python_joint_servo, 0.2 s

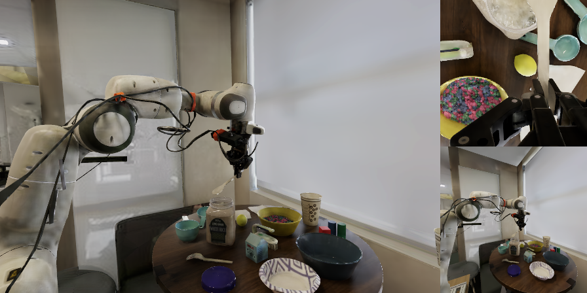R joints 11 14 3 -77 9 95 3, 618 189 240, 2 18 -98, -18 97 18, 11. Camera 171 -555 413, 45 89 -7, 89 -45 -2
arm.servo_j([0.197, 0.250, 0.044, -1.347, 0.149, 1.654, 0.054])
arm.gripper.move(0.011)

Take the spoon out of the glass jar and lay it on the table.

arm.servo_j([0.209, 0.325, 0.036, -1.215, 0.101, 1.567, 0.107])
arm.gripper.move(0.000)
